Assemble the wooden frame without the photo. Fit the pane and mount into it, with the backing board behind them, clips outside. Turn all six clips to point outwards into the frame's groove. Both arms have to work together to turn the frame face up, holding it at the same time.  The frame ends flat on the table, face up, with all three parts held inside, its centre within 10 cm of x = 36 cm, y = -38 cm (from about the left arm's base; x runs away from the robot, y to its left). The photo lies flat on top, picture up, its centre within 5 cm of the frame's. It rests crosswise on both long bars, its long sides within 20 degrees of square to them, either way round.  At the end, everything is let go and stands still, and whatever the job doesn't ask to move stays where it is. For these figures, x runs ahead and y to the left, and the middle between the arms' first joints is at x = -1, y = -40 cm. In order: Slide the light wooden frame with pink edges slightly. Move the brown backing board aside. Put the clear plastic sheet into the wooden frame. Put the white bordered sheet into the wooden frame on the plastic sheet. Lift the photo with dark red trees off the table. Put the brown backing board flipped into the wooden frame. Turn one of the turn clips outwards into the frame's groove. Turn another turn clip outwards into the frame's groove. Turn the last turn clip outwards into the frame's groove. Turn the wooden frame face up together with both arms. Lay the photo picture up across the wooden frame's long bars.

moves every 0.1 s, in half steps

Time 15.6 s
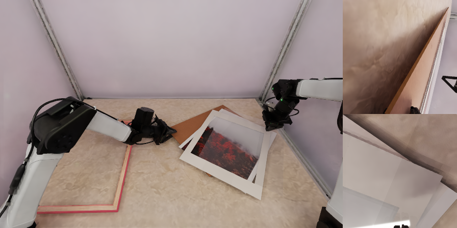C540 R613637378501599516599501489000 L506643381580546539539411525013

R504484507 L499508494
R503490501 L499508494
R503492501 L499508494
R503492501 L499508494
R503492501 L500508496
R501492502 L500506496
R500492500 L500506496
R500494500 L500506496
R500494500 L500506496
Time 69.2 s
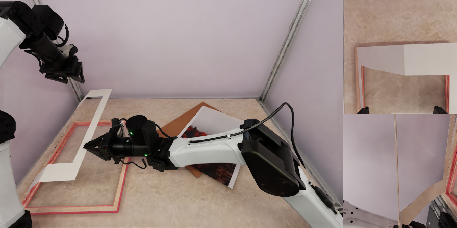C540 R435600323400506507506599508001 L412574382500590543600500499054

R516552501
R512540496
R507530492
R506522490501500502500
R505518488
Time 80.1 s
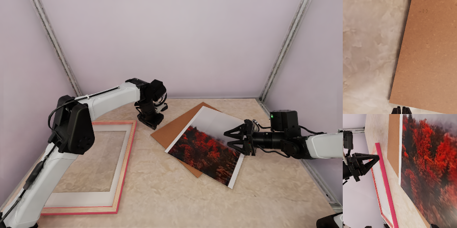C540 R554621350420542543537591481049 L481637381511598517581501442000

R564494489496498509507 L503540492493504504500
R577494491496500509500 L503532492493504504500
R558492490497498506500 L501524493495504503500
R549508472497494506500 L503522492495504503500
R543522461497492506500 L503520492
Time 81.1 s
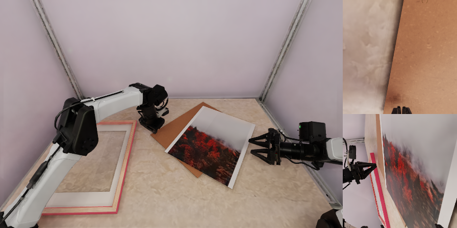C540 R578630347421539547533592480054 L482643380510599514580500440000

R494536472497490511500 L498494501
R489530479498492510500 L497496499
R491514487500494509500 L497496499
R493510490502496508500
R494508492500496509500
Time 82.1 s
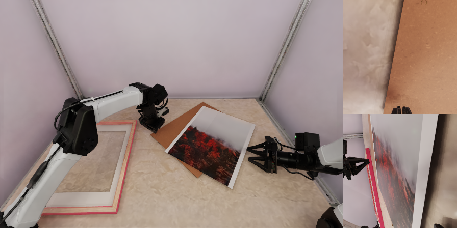C540 R578639345418535546531594483054 L482642380510599514580500440000

R494498489496498509500
R494496489493498508500
R494498489491498509500
R493498488491498509500
R494500489491498509500
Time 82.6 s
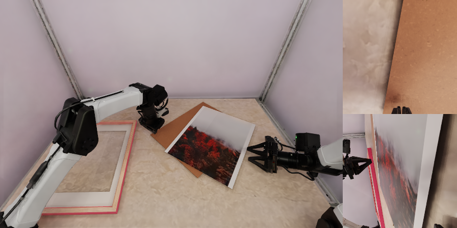C540 R578638345418534546530594485054 L481643380509599513580500440000

R494502489490498507500 L501496502
R495504491491500505500 L501496502
R497504495495500503500 L501496502
L503496501
L503496501
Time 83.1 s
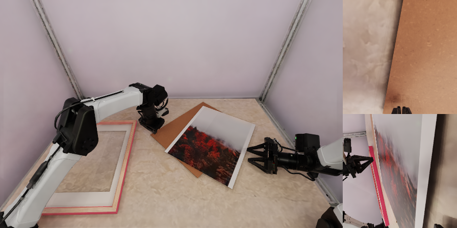C540 R577638344417533544527594481054 L481643380509599513580500440000

L501496502
L501496502
L501496502
L501500502
L502506504
R499502503 L502510504
R499504503 L502514504
R499504503 L502520504
L503522505
R499500503 L504522507
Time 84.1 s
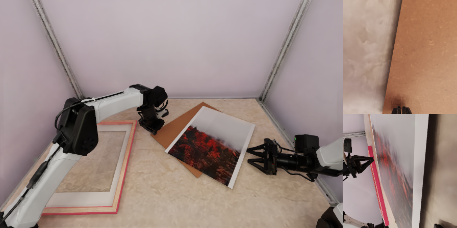C540 R577639343417533544527594480054 L481644380509599513580500440000

R499502503 L505522509
R499502503 L502528504
R497504504 L499532498
R497502504 L498534496
R497502504 L497530495
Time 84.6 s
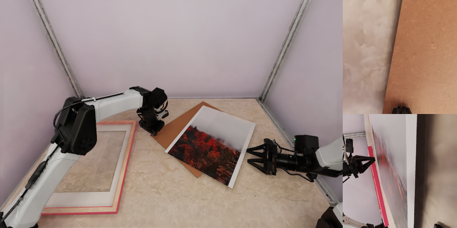C540 R577640344417533544527594481054 L481646380510599514580500440000

R497502504 L495532496
R497504504 L497532495
R489502508 L497532495
R481502512 L497530495
R474502516 L495530496
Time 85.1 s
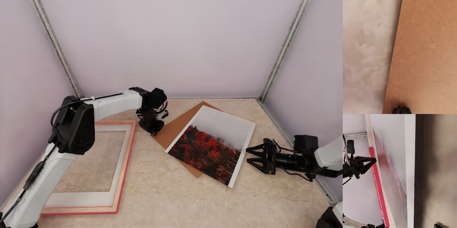C540 R576640344416532544526595481054 L481646380511598515580500440000

R473502521 L495530496
R475502525 L497528495
R476502528502506495500 L497528495
R477502530502506495500 L497528495
R477502530502506495500 L497528495
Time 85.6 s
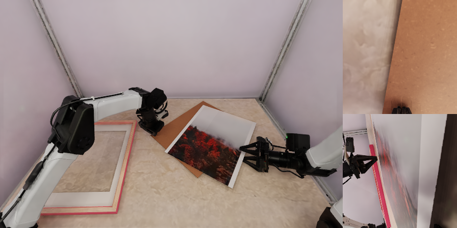C540 R570640347415531543526595481054 L481646380511598515580500440000

R486502525502506495500 L497528495
R496502522502506495500 L495528496
R503496519503508496489 L498518496
R506490515503506496489 L499506498
R505484513505504497481 L500496500
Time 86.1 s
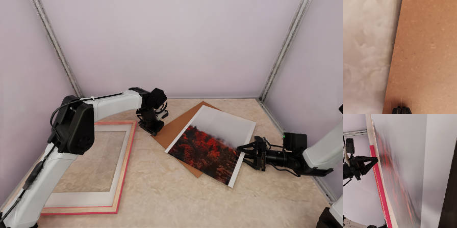C540 R569640348415531543525595480042 L481646380511598515580500440000

R504480512506504499488 L501486502
R506474511506504499481 L502482504
R506468508507504501488 L504474503
R506464508510502502481 L504472503
R507464505510502502488 L500478500
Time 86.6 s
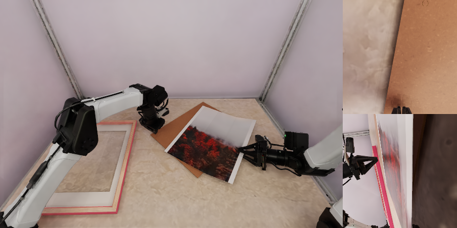C540 R569638348415530544524595481013 L482643381510598514580500440000

R507470505508502503493 L498488496
R506476506507502501491 L499492498
R506478506507502501491 L500492500
R504480507506502499500 L501492502
R504480507506502499500 L502492504
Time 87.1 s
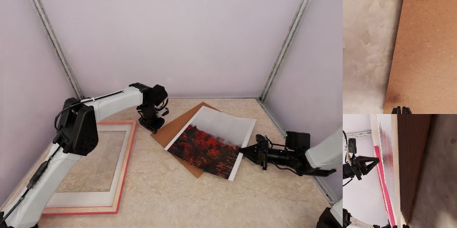C540 R569637348415529544523595481002 L482642380509599513580500440000

R504480507506502499500 L502494504
R504484507506502499500
R505492504
hold
hold
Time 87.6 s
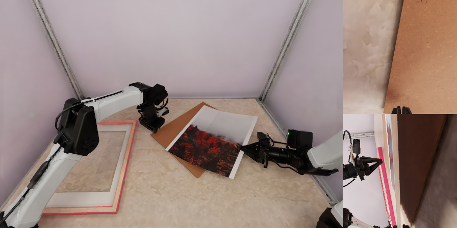C540 R570634349415528545523596484002 L482642380509599513580500440000

hold
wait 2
R487464509502500504499
R473426517506500506499
R461392525507500510499
R452374532510498511499
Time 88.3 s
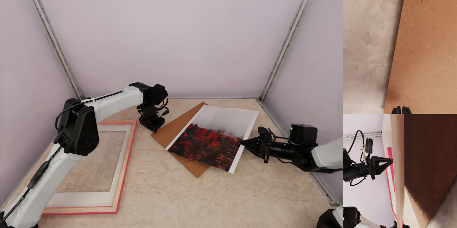C540 R567624350415523546520597488002 L482642380509599513580500440000

R453376539507500512499
R456382541502504512499
R470388541505510504499
R481388542508514498499
R506390546516524483499
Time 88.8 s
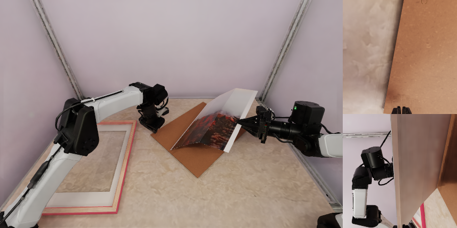C540 R560601356414516548516599495001 L482642380509599513580500440000

R526396550521530471500
R550412553528540454500
R566426553532546440500
R584454555535552429500
R593472557537556424500
